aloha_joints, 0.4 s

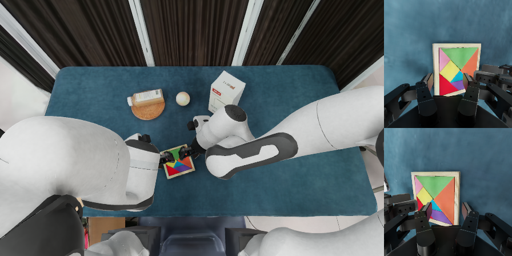R joints -42 40 59 -149 -27 165 -26, 351 26 36, -16 42 -89, 29 -84 -45, 54. L joints -15 4 -6 -162 -103 159 14, 320 118 40, 16 -44 -89, 31 -83 46, 54. Camera 123 11 856, 40 0 -92, 2 -100 0
[-0.264, 0.072, -0.104, -2.824, -1.791, 2.782, 0.243, 0.63, -0.733, 0.691, 1.030, -2.594, -0.480, 2.887, -0.446, 0.63]

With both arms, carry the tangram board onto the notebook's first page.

[-0.262, 0.114, -0.100, -2.803, -1.808, 2.783, 0.285, 0.64, -0.704, 0.698, 1.001, -2.587, -0.485, 2.906, -0.447, 0.64]
